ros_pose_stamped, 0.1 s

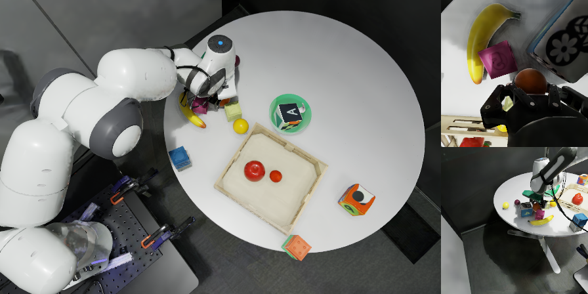R 664 153 18, 0 0 -100, 94 34 0, 69. Camera 340 -255 1063, 18 24 -95, 78 -63 -1
pose: {position: {x: 0.6641, y: 0.1526, z: 0.0179}, orientation: {x: 0.576, y: 0.817, z: -0.001, w: 0.003}}
gripper: {position: 0.0686}

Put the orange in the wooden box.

pose: {position: {x: 0.6620, y: 0.1538, z: 0.0189}, orientation: {x: 0.575, y: 0.818, z: 0.000, w: 0.002}}
gripper: {position: 0.0285}
